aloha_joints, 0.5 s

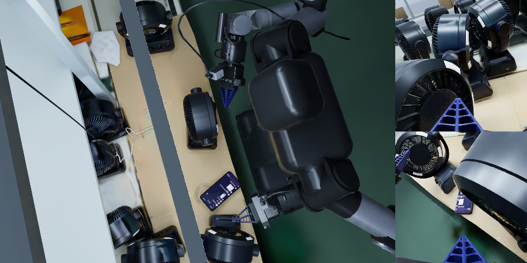R joints 44 -30 -26 -147 -106 74 -121, 154 -141 230, 39 82 -42, 58 -57 -59, 0. L joints 48 49 -40 -146 -99 52 0, 239 251 233, 99 8 -12, 5 -96 -28, 0. Camera 346 165 1586, -5 -18 -98, -96 27 0
[0.846, 0.858, -0.690, -2.550, -1.733, 0.912, 0.000, 0.00, 0.769, -0.521, -0.461, -2.570, -1.848, 1.284, -2.120, 0.00]

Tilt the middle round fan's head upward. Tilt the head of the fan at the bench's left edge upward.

[0.852, 0.905, -0.623, -2.556, -1.706, 0.934, -0.050, 0.00, 0.733, -0.525, -0.465, -2.567, -1.852, 1.244, -2.023, 0.00]
